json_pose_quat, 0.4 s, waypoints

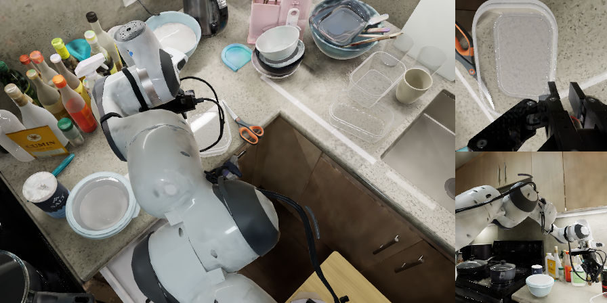R 686 -261 135, -10 -16 -98, 52 83 -19, 19. Camera 173 30 1000, 34 -32 -88, -68 -73 0
{"arm": {"position": [0.686, -0.261, 0.135], "rotation": [0.028, -0.276, -0.956, 0.093], "gripper": 0.019}}

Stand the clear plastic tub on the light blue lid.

{"arm": {"position": [0.680, -0.274, 0.056], "rotation": [0.026, -0.277, -0.956, 0.094], "gripper": 0.036}}
